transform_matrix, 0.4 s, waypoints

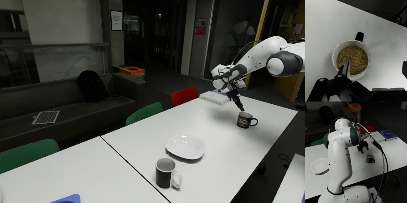R 498 -368 147, -59 -28 -76, -46 89 3, 85. Camera 148 823 629, 67 -64 -39, -68 -73 3
matrix: -0.666 -0.457 -0.590 0.498 -0.364 0.889 -0.278 -0.368 0.651 0.030 -0.758 0.147; gripper: 0.085

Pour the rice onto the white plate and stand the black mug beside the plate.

matrix: -0.594 -0.309 -0.743 0.472 -0.193 0.951 -0.240 -0.382 0.781 0.001 -0.625 0.093; gripper: 0.034
